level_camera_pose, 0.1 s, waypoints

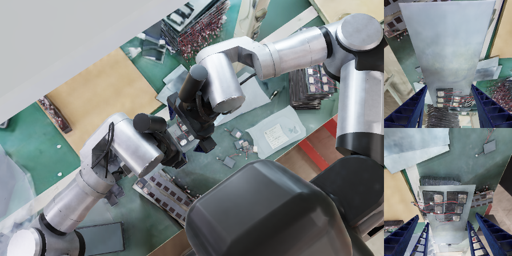R -20 940 189, -21 96 -16, 59 0 -81, 102. L -49 945 166, 21 97 15, -59 0 81, 79. Camera 1119, 0 98 21, 100 0 0
R495735297479596484559500419102 L488736291521597515441500581079

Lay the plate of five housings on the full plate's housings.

R495736297479596484559500419103 L488736291521597515441500581075
